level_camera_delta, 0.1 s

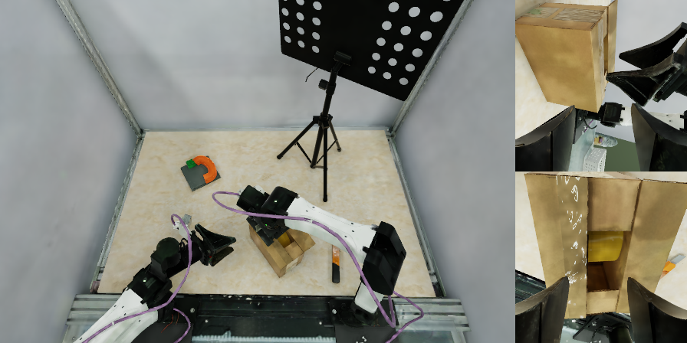R 37 832 316, -2 96 29, 77 -16 61, 59. L -111 825 278, 75 27 60, 21 -96 17, 54. Camera 986, -2 84 54, 100 3 0

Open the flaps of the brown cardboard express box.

R498500497494500504501 L500500500500500500501
